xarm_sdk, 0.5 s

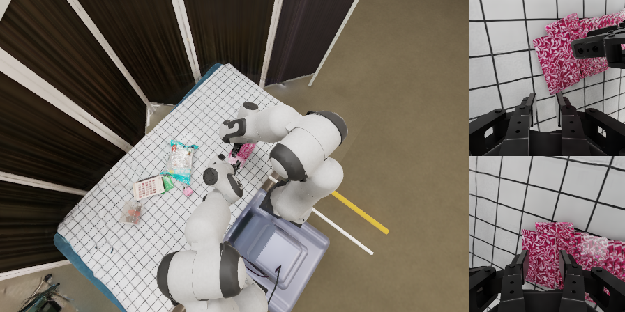R 345 -325 51, -3 39 -92, 7 -92 -40, 35. L 296 -241 58, -10 -41 -91, -23 -88 42, 22. Camera 161 -18 1190, 15 -24 -96, -85 -53 0
right.set_servo_cartesian([344.5, -324.8, 51.0, -156.7, 0.0, 4.6])
right.set_gripper_position(352)
left.set_servo_cartesian([296.0, -240.6, 57.9, 155.2, -0.4, -14.4])
left.set_gripper_position(224)

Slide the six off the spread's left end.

right.set_servo_cartesian([346.7, -325.7, 52.7, -152.5, 0.0, 4.9])
right.set_gripper_position(292)
left.set_servo_cartesian([300.5, -267.1, 52.5, 155.3, -0.3, -14.0])
left.set_gripper_position(225)
